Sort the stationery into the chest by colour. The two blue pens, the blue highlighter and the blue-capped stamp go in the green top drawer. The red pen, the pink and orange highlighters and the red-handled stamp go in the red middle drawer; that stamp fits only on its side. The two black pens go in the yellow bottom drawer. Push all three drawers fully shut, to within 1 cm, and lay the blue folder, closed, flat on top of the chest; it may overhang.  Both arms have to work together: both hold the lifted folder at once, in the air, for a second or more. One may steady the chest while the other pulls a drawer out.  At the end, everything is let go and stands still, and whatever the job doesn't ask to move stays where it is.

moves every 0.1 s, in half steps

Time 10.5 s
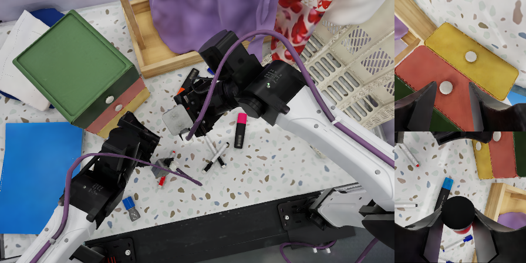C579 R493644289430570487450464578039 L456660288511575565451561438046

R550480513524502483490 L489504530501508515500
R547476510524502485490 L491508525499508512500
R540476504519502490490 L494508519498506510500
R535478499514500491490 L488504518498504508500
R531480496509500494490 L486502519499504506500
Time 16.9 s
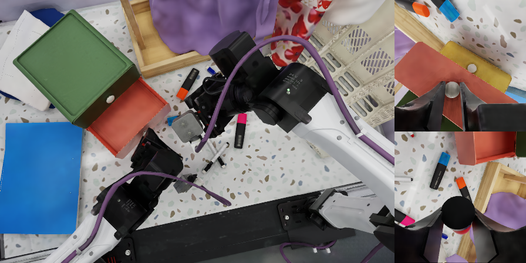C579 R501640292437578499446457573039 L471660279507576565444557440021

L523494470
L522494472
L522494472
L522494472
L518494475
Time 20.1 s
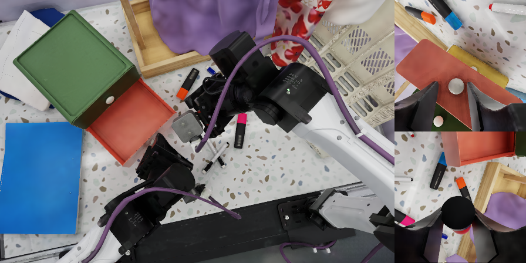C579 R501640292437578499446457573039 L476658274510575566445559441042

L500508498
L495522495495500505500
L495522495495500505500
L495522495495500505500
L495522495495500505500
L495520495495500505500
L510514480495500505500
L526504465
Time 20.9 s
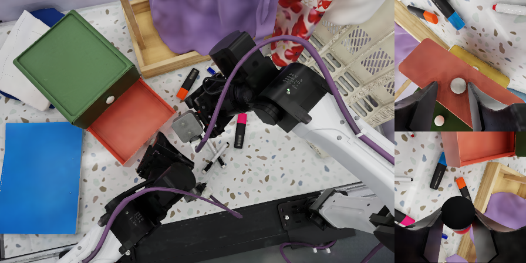C579 R501640292437578499446457573039 L477658274510575566445559441043

R498496491504504501490 L534496444
R493492484505508503490 L539488431
R481484465515518505490 L528484426
R471476445523526507490 L514486423500492500500
R456474439527528506490 L503490427500490502500
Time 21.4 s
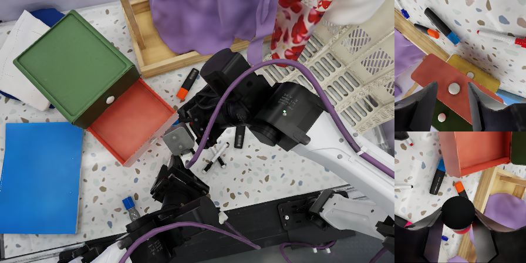C579 R497639285436576506450452572039 L486658260512576564442558443043

R444470457529530506490 L496490434500490500500
R435484490529528500490 L488486459500488500500
R429500507524524491490 L486484479500490500500
R419508524521516486490 L485480495502490498500
R414508531520510484490 L490480498502494498500
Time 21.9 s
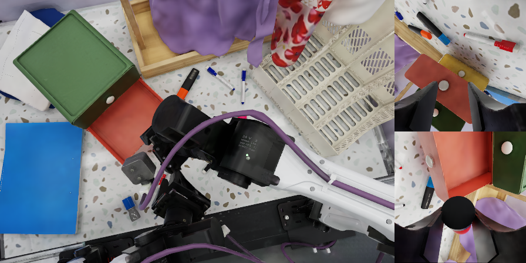C579 R481636280437575520453443567039 L486659254509576564443557440043

R420508528516506483490 L494478499
R426510521515502479490 L496480499
R430512514515498477490 L496480499
R432518510514496472490 L498486500
R439530510514494470490 L498492500
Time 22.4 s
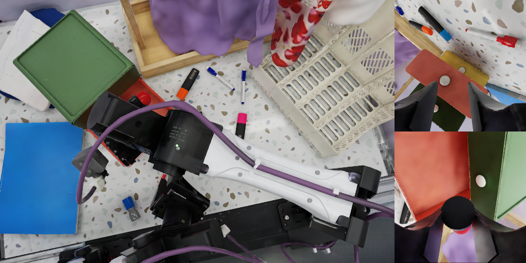C579 R461636284442578524448442563039 L485657254509576565445558440043

R443538510515494468490
R472560515512496472490
R499576516509498475490
R520564510508500479490
R521558517507500485490
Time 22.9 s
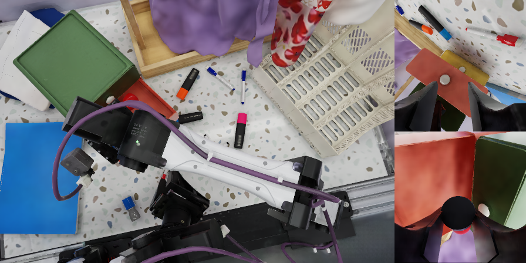C579 R455646286450583523440447560039 L485657253508576565445558440043

R513546523509502494490
R511544525509502498490
R508530520508502500490
R506512520510502502490
R503500515509502504490
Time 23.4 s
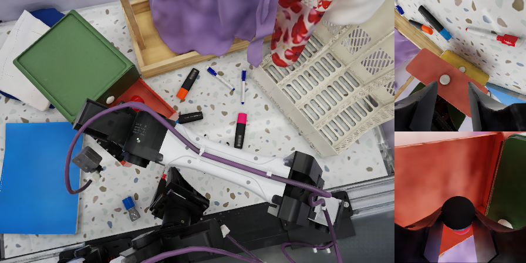C579 R456656288452585524439449560039 L485657253508576565445558440043

R506504511510500502490
R509508508508500500490
R509506508508500502490
R509504508508500502490
R510504508508502502490
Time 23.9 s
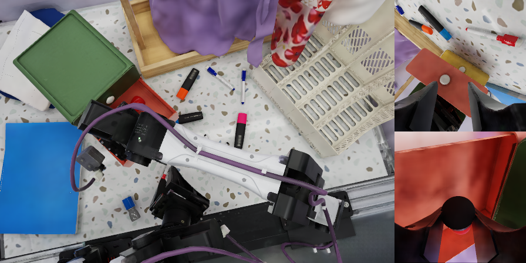C579 R455660289452585524438448560039 L485657253508576565445558440043

R510496508508502502490
R510488508508502502490
R511484506508502502490
R511484506508502502490
R513484507508502502490
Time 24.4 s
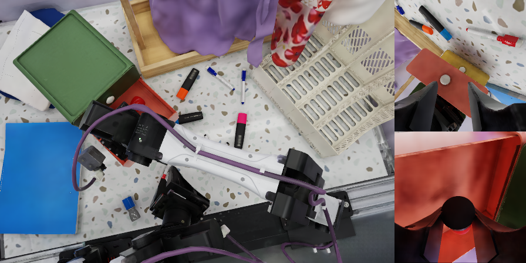C579 R455661289452584524439448559039 L485657254509576565445558440043

R513484505506502499490
R513482507506502499490
R509476506506500501490
R507480504
R505490503
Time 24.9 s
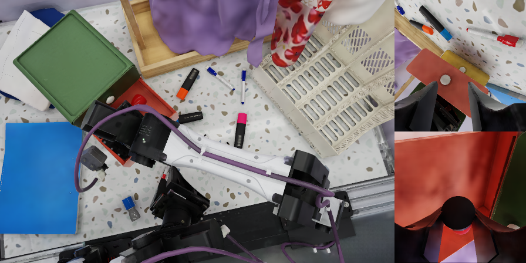C579 R456658290451583527439446558039 L485657254509575565445558440043

hold
R502514500
R500514498
R500514498
R500514498
R498514498
R500514498
R500512498
R500512498
R500512498
R500512498
R500512498
R500512498
R500512498
R500510498
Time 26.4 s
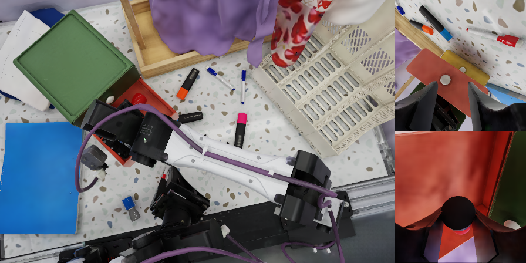C579 R457658290451583527439445558039 L485657254509575565445558440043

R498506498
R498502498
hold
hold
hold
R500496500500500500514
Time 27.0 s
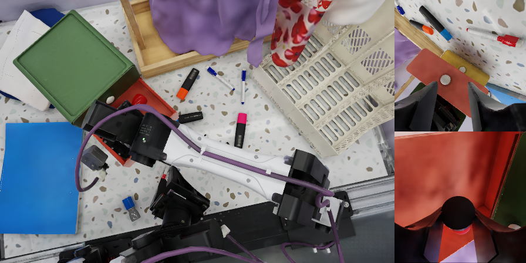C579 R457659290452583527439446558039 L485657254509575565445558440043

R500496500500500500513
R500496500502500500513
R498496500
R498496500
R498496500
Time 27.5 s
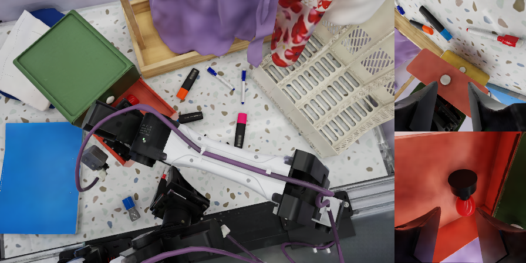C579 R457659290452584527439446558051 L485657254509575565445558440043

R498496500
R500470500
R500444500
R506416501499504504500
R512398502496508507500
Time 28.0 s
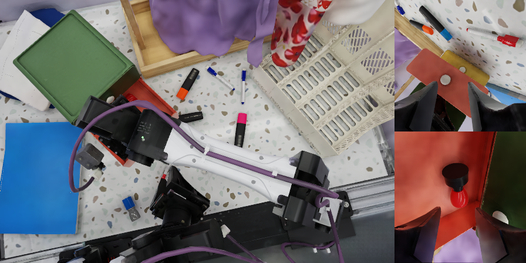C579 R456651290451582528440445558051 L485657254509575565445558440043

R520420500495510505500
R547440502488522510500
R566448508482532517500
R585442512477542524500
R593420516476546534500
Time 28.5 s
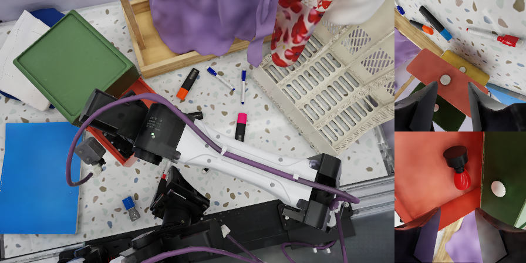C579 R465646290453584528449448569051 L485657254509575565445558440043

R586408520479550541500
R579414515478548544500
R571424513478548544500
R567436510477546542500
R567436512477548542500
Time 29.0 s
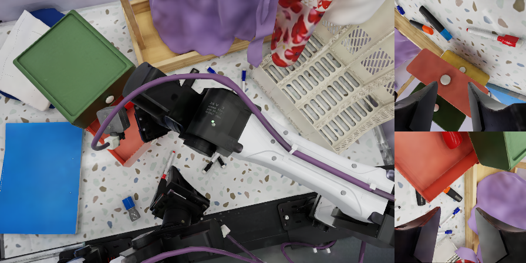C579 R480635294448579534478450584051 L485657254509575565445558440043

R568436514478548544500
R573438513480548545500
R575436514482548545500
R574436518486548548500 L507498506498496498500
R574438518488546549500 L511494515497490495500
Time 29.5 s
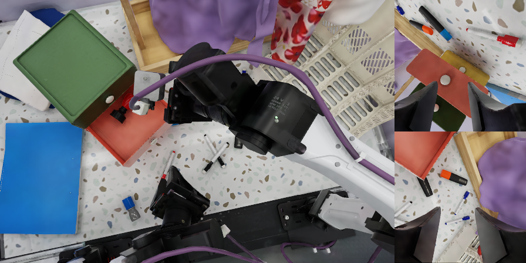C579 R497627297445571543516459590051 L485657254508576565445558440043

R574442520488546547500 L529484535492478488500
R574442520490546547500 L542472552488466479500
R573442524492546547500 L545466567485454472500
R575448522494544548500 L541470568483450472500
R575448524496544548500 L534478562481450472500
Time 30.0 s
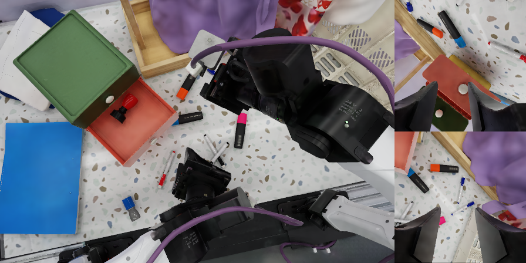C579 R514620301445562556550471582051 L496652265506578562465560428043

R575448524498544547500 L529482557479450473500
R572446526498544547495 L521488556479450473500
R572448526500544547495 L519490555479448473500
R574450526501544545495 L513496554480448471500
R575454524501544545500 L509500553480450471500
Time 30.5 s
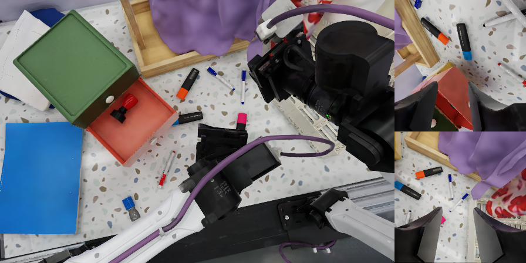C579 R531614306452553570576485563046 L504649279503583556497556417043

R568454525502540541500 L501504553478450471500
R561458523502536539500 L499506553478450469500
R534468515504522529500 L495512554478450469500
R511476506504510521500 L493518552480450469500
R496482501505502515500 L487524552480452467500
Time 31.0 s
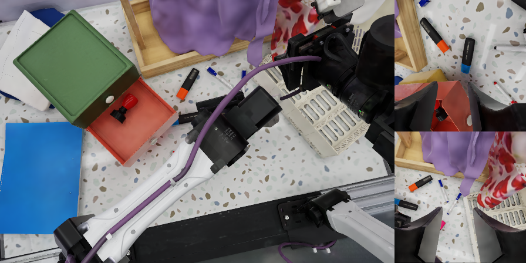C579 R541610310460547578588497547046 L506651292504587549531546416043

R494482501505500513500 L485528552481452465500
R495482503506500511500 L478534555481452463500
R497482503506500509500 L477534559481452463500
R497484503507500508500 L473540560484452462500
R498488502505500505500 L471544561486454460500
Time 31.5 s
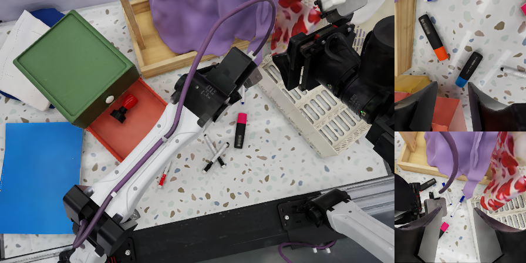C579 R540608309457545579588500547046 L501658303507590542560530426043

R500492502 L467548558488456461500
L469548559492458461500
L481544541494470470500
L485546534493474474500
L489540530495478474500
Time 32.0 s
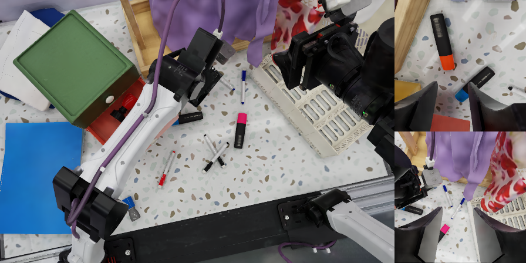C579 R540607310457543579588501547046 L494665311513591541577517439043

L487536532495478474500
L481534533496480479500
L482530529495482483500
L489528522497486485500
L492524517497488485500
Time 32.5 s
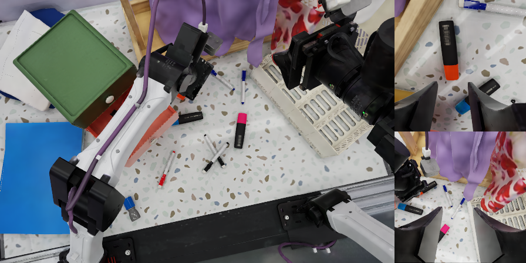C579 R540607310457543579588501547046 L492670316517590541584508446043

L491522514497488487500
L488522516497488487500
L486520517497488487500
L486522516496488489500
L490518510496490491500
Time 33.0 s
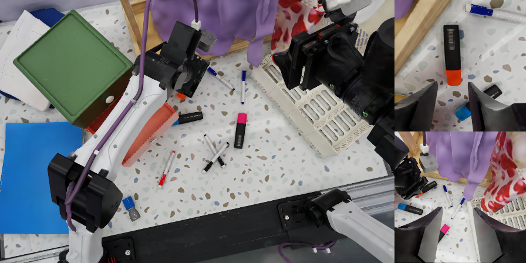C579 R540607310457543579588501547046 L491672318520589541587504450043

L492516507495492493500
L495512503497494495500
L495510503497496495500
L495508505497496495500
L495508505499496496500
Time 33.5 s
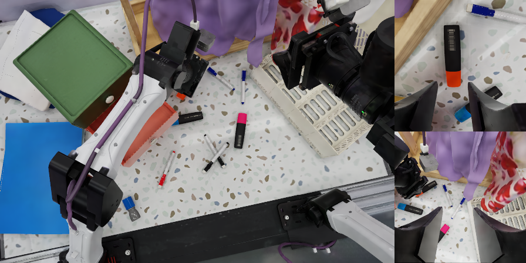C579 R540607310457543579588501547046 L490673318520589541587503451043

L495506505499496496500
L495504503
hold
hold
hold
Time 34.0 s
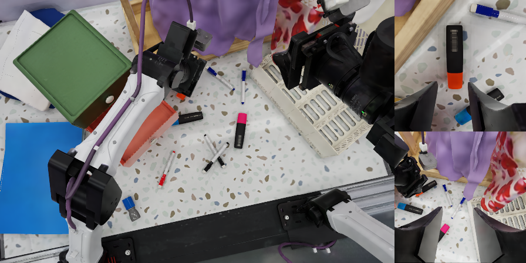C579 R540608310457544579588501547046 L490675319521589540588501453043

L502494500
L500496500
L500496500
L500496500
L500496500
L500496500
L500496500
L500496500
L500496500
L500496500
L500496500
hold
L500496500
L500496500
R498524491498506502500 L503512505498502502500
R495546485495512503500 L508530510
R492574478493518505500 L510542512495502503500
R490592471491522506500 L511554515493502503500
R491588476494526509500 L509550514493502503500
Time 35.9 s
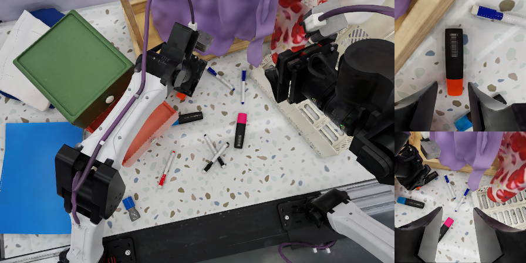C579 R538619305461549578590503543046 L490679320520590538588500453043

R494582480496530511500 L508540510
R495580483498532512500 L509522508
R495580483497534514500 L507510508
R495580483497534514500 L507512508
R498582481497534514500 L507516508
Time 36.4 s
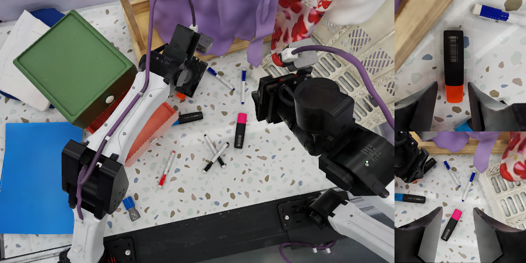C579 R535636300470553579595508530046 L490682320519591537588500453043

R498582481498534512500 L507520508498502502500
R498582479498534512500 L507524508
R498582479498534512500 L507524506
R498588481498534512500 L504520501
R498596481496536509500 L506514501
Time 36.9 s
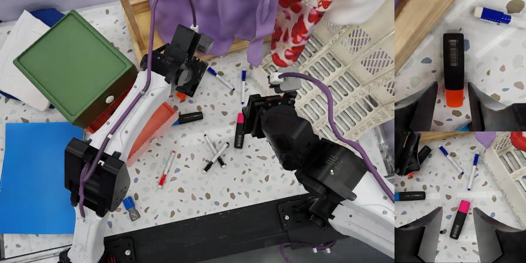C579 R533650294479556580598514516046 L491684321519591537588500453043

R498598479494534509500 L505512503
R503570486496528507500 L505512503
R506560489499526506500 L505512503498502502460
R508552490501524506500 L504512501498502502460
R507560485499522504500 L501510496498502502471
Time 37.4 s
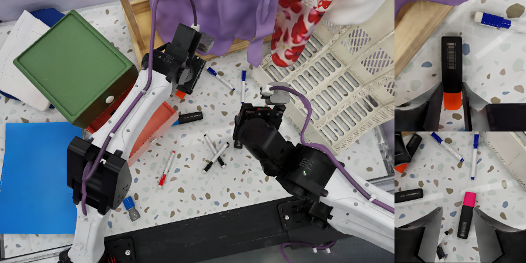C579 R530662292486559580598518503046 L491684322519591537588500453026

R512560484498520500500 L499508494498502502475
R513550488500518500500 L499508496498502502475
R512542490502516500500 L497508495498500502475
R516540491502514498500 L497508495
R517538489501512496500 L497508495
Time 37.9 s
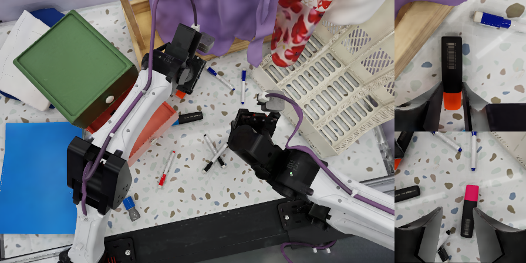C579 R529667290490560579598520497046 L491684322519591537588500452026

R517538489501512496500 L497508495
R517538489501510496500 L497508495
R519536490501510496500 L499508496
R520530492501508494500 L499508496
R522524494504508493500 L497508495
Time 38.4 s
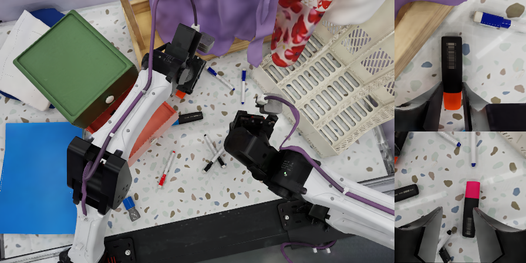C579 R529670289491561578597522493046 L491684322519591537588500452026

R522522494504506493500 L497508495
R522522494504506493500 L497506495
R522522492504506493500 L497508495
R520518494502504492500 L497506495
R513510499 L497506495
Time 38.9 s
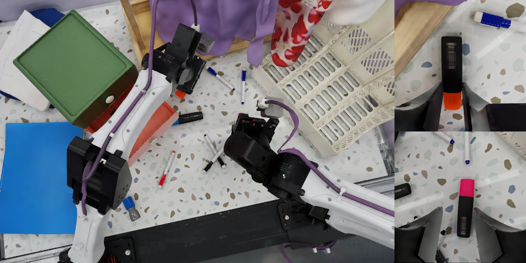C579 R531673288494561579598520492046 L491684322519591537588500452026

R506502501 L497506495
L499506496
L499506496
L497506495
L497506497
R501520506495502493500 L497480495
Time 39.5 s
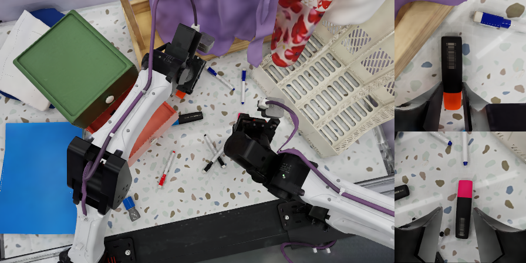C579 R531673289495560580598519491046 L491684322519591537588500452026

R503538515491504484500 L497454493498502500490
R503546517490506481500 L494426491500506500490
R500532520491506486500 L493396492505510497490
R491510525497506493500 L500372502511514494490
R482492525500504500500 L503350505519518490490
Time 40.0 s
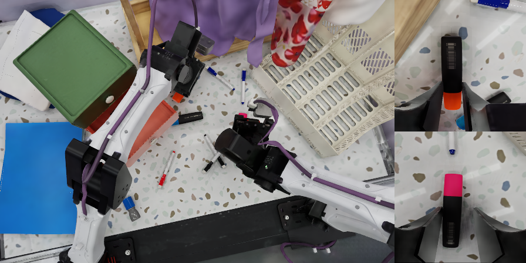C579 R534684288505566575599505489046 L489682318517594530587500450026

R481486521 L504360511521514488490
R486486519502502502500 L500348508523514487490
R484486519502502502500 L496332507528516485490
R484486519 L499342512528514485490
R484484517 L499358516528510485490
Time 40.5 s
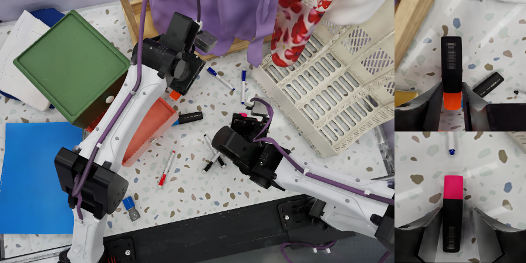C579 R534686289508567573599502488046 L489671316521593530582500442026

R484480517 L502378519525506487490
R484478517503502505500 L499370514523508487490
R484478517503502505500 L496348509526512485490
R486480517503502505500 L496354511526512485490
R489484512 L491348504526514485490
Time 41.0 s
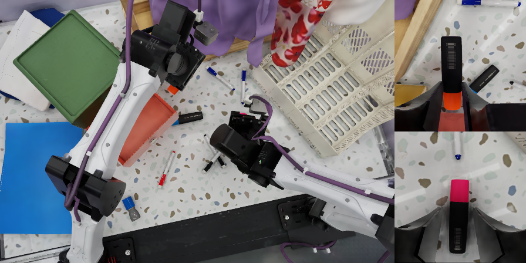C579 R532684291507567574599504487046 L489661317525592532578500438026

R499494506 L492368500523510488490
R502502500 L491350496525514487490
R504508499497500495500 L486340489527518487490
R503508497 L488354491525514487490
R503508497 L484356488525514487490
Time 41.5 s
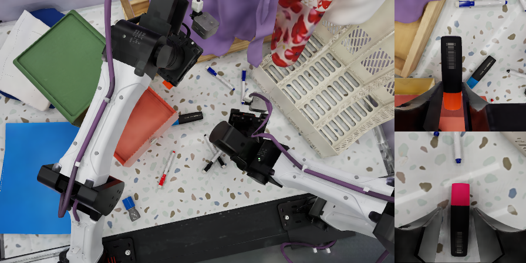C579 R532684292508567574599504486046 L487649316529590534574502432026

R503510497497498495500 L475360472523516488490
R503512497497498493500 L467352460524520491490
R503512497497498495500 L455360443524520493490
R500506498 L447364432526520493490
L443382422526518495490
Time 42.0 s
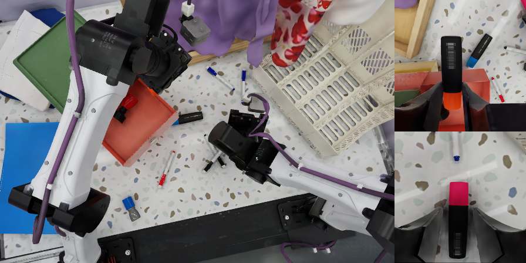C579 R532685291509567573599502486046 L480639306530590530567503426026

L447396434530516494490
L450420445532516494490
L452440449529514496490
L453450451527512498490
L453448453529510498490
